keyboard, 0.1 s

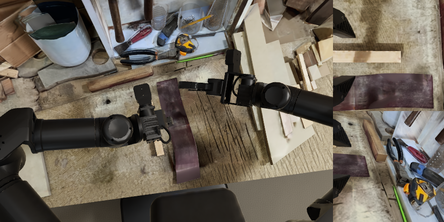R 71 918 345, -71 64 29, 70 70 14, 54. L -43 930 193, -2 100 9, 97 0 22, 72. Camera 993, 0 96 26, 100 0 0

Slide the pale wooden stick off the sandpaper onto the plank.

R> d2 r4 s1 z6 L> r6 w1 z8
